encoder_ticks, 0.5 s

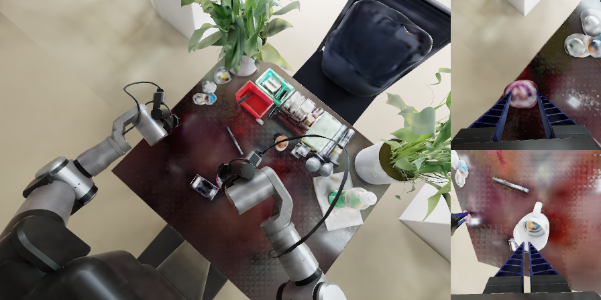R joints -66 -19 61 -82 -61 74 -20, 350 85 119, 9 29 -95, 1 -96 -30, 10. L joints -12 39 -8 -85 20 67 38, 382 441 12, 33 27 -90, 64 -77 1, 54. Camera 278 38 932, 17 14 -97, 65 -76 0
1292,1829,2736,1113,1358,2892,1825,10,1910,2487,1956,1085,2279,2815,2476,54

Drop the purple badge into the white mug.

1292,1829,2736,1113,1358,2892,1825,9,1920,2507,1970,1026,2295,2864,2469,42
